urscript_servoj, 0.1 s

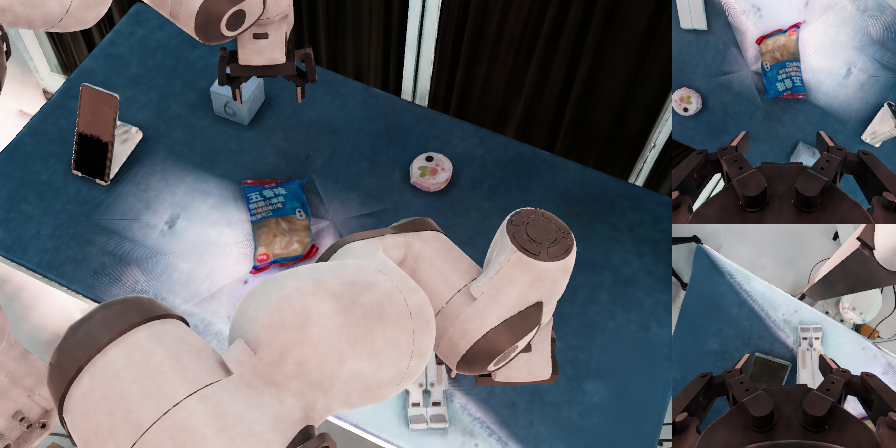R joints -20 -25 3 -164 2 139 84, 325 -354 164, -1 0 -100, -53 85 0, 85. L joints -9 8 -3 -121 0 130 89, 550 128 200, 0 0 -100, -54 84 0, 85. Camera -158 -399 1193, 47 27 -84, 50 -86 0
servoj([-0.3512, -0.4341, 0.0552, -2.8658, 0.0311, 2.4283, 1.4627]) # right
rq_move(0) # right
servoj([-0.1615, 0.1481, -0.0556, -2.1168, 0.0063, 2.2616, 1.5608]) # left
rq_move(0) # left

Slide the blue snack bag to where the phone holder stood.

halt
